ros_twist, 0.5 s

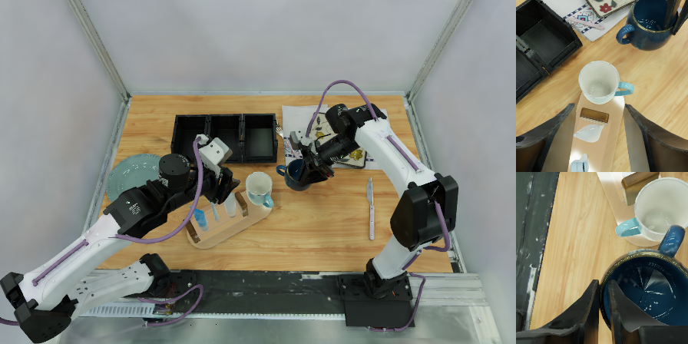R 237 -92 212, -28 78 -56, 96 21 -19, 7. L 209 92 287, 65 -66 -37, -71 -70 0, 44. Camera -167 10 952, 50 2 -86, 1 -100 -1

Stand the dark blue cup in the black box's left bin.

right_twist: {linear: {x: 0.000, y: 0.000, z: 0.000}, angular: {x: 0.00, y: 0.00, z: 0.00}}
right_gripper: {position: 0.000}
left_twist: {linear: {x: 0.031, y: -0.064, z: -0.003}, angular: {x: -0.07, y: -0.08, z: -0.62}}
left_gripper: {position: 0.045}
